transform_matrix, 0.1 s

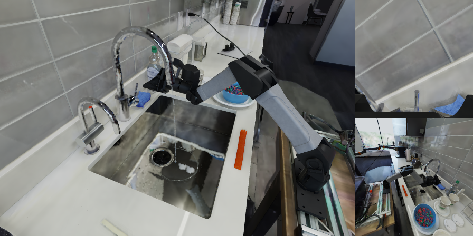R 656 -163 109, 99 8 7, 10 -85 -52, 48. Camera 251 478 515, 29 -74 -61, -91 -40 5
matrix: -0.023 0.103 0.994 0.656 -0.529 -0.845 0.075 -0.163 0.848 -0.525 0.073 0.109; gripper: 0.048

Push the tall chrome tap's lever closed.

matrix: -0.006 0.081 0.997 0.660 -0.554 -0.830 0.065 -0.161 0.832 -0.552 0.050 0.090
